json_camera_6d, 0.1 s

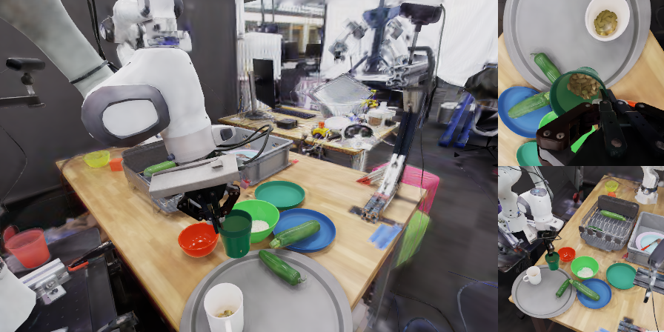R -65 127 517, 21 88 43, -98 22 1, 4. Camera 502, -5 -90 -43
{"arm": {"position": [-0.065, 0.127, 0.517], "rotation": [0.083, 0.418, -0.905, -0.975, 0.222, 0.013], "gripper": 0.004}}

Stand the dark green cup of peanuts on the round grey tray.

{"arm": {"position": [-0.012, 0.146, 0.487], "rotation": [0.087, 0.417, -0.905, -0.974, 0.225, 0.010], "gripper": 0.000}}
